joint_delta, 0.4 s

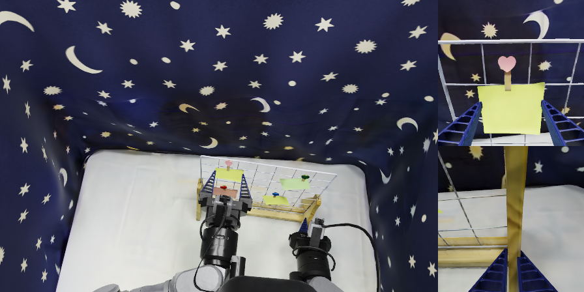R joints -7 -43 47 -110 40 52 -3, 419 -234 75, 90 -6 -43, -6 -100 1, 13. L joints -26 23 -56 -120 -57 71 18, 459 33 308, 100 -7 2, -7 -100 0, 74. Camera 75 54 1230, 45 1 -89, 7 -100 2

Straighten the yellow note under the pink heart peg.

R500500500499500500500495 L507519509486507495496490
